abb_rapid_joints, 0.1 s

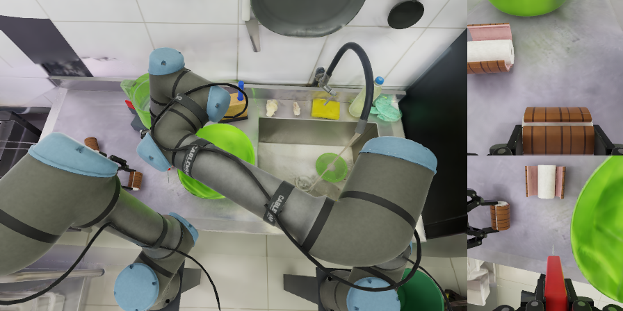R joints -29 -117 -69 -83 111 52, 369 276 496, -28 17 -94, 12 -97 -21, 19. L joints -28 -106 -122 -81 69 157, 343 453 278, 2 -71 -71, -100 -3 0, 65. Camera 62 56 1223, 39 2 -92, 6 -100 0
T_ROB_R: MoveAbsJ [-28.8,-117.3,-69.2,-82.9,110.7,52.5], vmax, fine, tool0;
T_ROB_R: g_MoveTo 18.9;
T_ROB_L: MoveAbsJ [-28.5,-105.6,-122.4,-81.3,68.8,156.7], vmax, fine, tool0;
T_ROB_L: g_MoveTo 64.5;

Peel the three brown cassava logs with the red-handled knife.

T_ROB_R: g_MoveTo 0.1;
T_ROB_L: MoveAbsJ [-28.9,-103.6,-123.5,-81.9,68.4,156.2], vmax, fine, tool0;
T_ROB_L: g_MoveTo 24.5;
